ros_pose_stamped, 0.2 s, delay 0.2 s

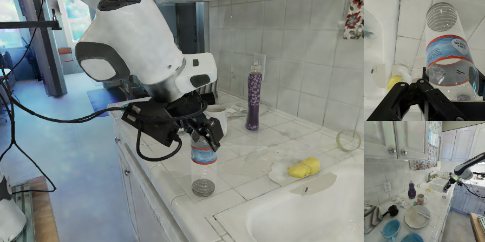R 474 -276 139, 50 9 -86, -14 99 2, 58. Camera 168 -688 405, 47 79 -38, 85 -53 -6
pose: {position: {x: 0.4738, y: -0.2755, z: 0.1386}, orientation: {x: -0.063, y: 0.963, z: 0.028, w: 0.261}}
gripper: {position: 0.0576}

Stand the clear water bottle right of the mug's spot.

pose: {position: {x: 0.4822, y: -0.2823, z: 0.1386}, orientation: {x: -0.061, y: 0.964, z: 0.018, w: 0.259}}
gripper: {position: 0.0174}
